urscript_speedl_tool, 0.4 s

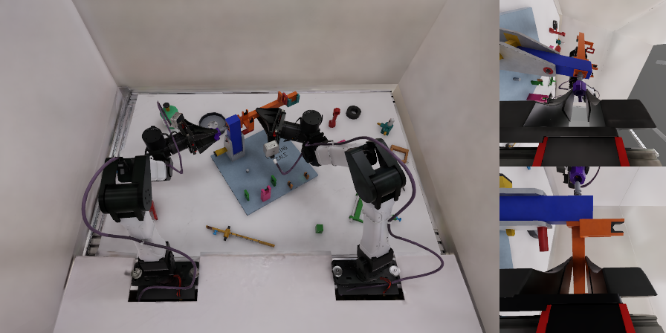R 21 754 634, -96 0 29, 0 -100 0, 24. L -123 754 555, 87 -1 50, -13 -97 22, 26. Camera 950, -1 87 50, 100 1 0

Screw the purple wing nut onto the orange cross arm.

speedl(in_tool([0.000, -0.001, 0.000, 0.00, 0.00, 0.00]), a=5) # right
rq_move(255) # right
speedl(in_tool([0.002, -0.001, 0.014, 0.00, 0.00, 0.00]), a=5) # left
rq_move(255) # left
